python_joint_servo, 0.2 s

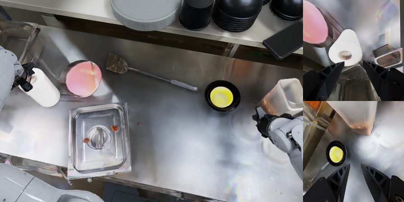R joints -22 -13 19 -110 161 5 -66, 464 -295 211, 45 8 -89, -67 -63 -39, 29. L joints -58 -25 84 -66 15 -35 -46, 420 676 251, 22 36 -91, -85 53 0, 59. Camera 87 45 1081, 40 9 -91, 22 -97 0
right.servo_j([-0.378, -0.232, 0.328, -1.921, 2.808, 0.079, -1.144])
right.gripper.move(0.029)
left.servo_j([-1.008, -0.435, 1.470, -1.156, 0.253, -0.603, -0.808])
left.gripper.move(0.059)

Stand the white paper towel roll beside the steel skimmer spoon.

right.gripper.move(0.030)
left.servo_j([-0.993, -0.433, 1.468, -1.147, 0.248, -0.593, -0.805])
left.gripper.move(0.060)
